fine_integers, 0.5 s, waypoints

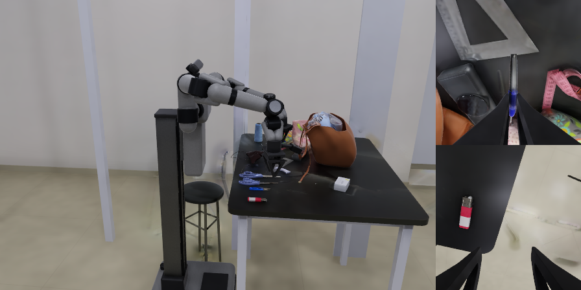R 396 -402 179, 1 1 -100, 26 -97 -1, 48. L 480 209 99, 9 10 -99, -73 68 0, 7. Base. Camera 302 -1802 796, -8 94 -34, 100 9 0
39597,-40173,17910,-31091,-4051,-117,4831,48047,20917,9899,-12003,27739,837,704,0,0,0

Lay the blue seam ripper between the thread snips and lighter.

39611,-40097,17897,-31018,-4031,-206,4998,47124,18867,12757,-12078,27649,900,0,-17,-2,12
